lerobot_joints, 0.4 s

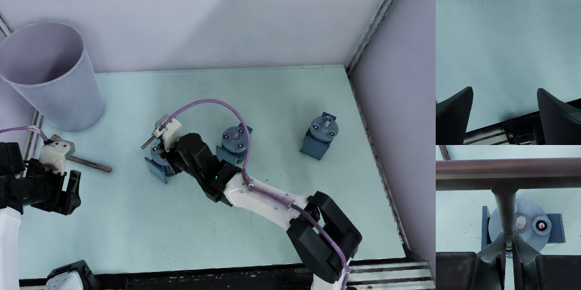R joints 51 109 74 12 -1 -1, 346 126 154, 57 72 -39, 79 -62 2, 7. L joints 22 59 59 -66 16 33, 199 355 175, 48 -12 -87, -25 -97 0, 69. Camera -41 -21 926, 47 0 -88, 4 -100 2
{"right_j1.pos": 50.6, "right_j2.pos": 109.1, "right_j3.pos": 74.0, "right_j4.pos": 12.1, "right_j5.pos": -0.7, "right_j6.pos": -0.8, "right_grip.pos": 8, "left_j1.pos": 21.6, "left_j2.pos": 59.1, "left_j3.pos": 59.0, "left_j4.pos": -66.1, "left_j5.pos": 15.9, "left_j6.pos": 32.9, "left_grip.pos": 77}

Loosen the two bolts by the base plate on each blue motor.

{"right_j1.pos": 44.7, "right_j2.pos": 112.2, "right_j3.pos": 78.5, "right_j4.pos": 6.8, "right_j5.pos": -25.4, "right_j6.pos": -11.2, "right_grip.pos": 0, "left_j1.pos": 21.6, "left_j2.pos": 59.1, "left_j3.pos": 59.0, "left_j4.pos": -66.1, "left_j5.pos": 15.9, "left_j6.pos": 32.9, "left_grip.pos": 78}
